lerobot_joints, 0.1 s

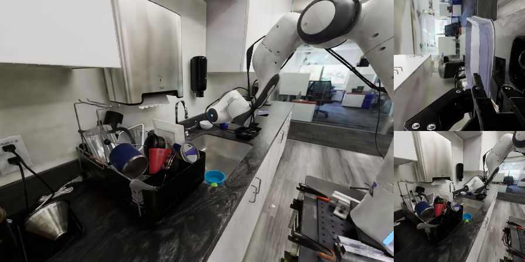R joints -14 36 0 -106 -90 99 50, 553 -400 217, -15 -98 -11, 1 11 -99, 16. Camera 247 570 441, 54 -77 -34, -82 -58 0
{"j1.pos": -14.2, "j2.pos": 36.4, "j3.pos": 0.1, "j4.pos": -105.9, "j5.pos": -90.0, "j6.pos": 99.0, "j7.pos": 50.2, "grip.pos": 18}

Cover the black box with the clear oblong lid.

{"j1.pos": -14.0, "j2.pos": 38.6, "j3.pos": -0.2, "j4.pos": -104.6, "j5.pos": -90.9, "j6.pos": 99.0, "j7.pos": 51.4, "grip.pos": 0}
